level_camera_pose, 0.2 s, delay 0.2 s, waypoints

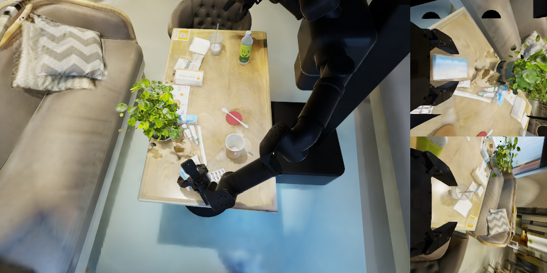R 115 941 1276, -77 59 -25, -32 -1 95, 108. L -82 1077 369, -35 80 49, 81 0 58, 87. Camera 1114, -1 89 46, 100 1 0
R529735569423559475468499595108 L479769342465580549581500558087

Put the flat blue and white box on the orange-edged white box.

L480773342465580549582501558086
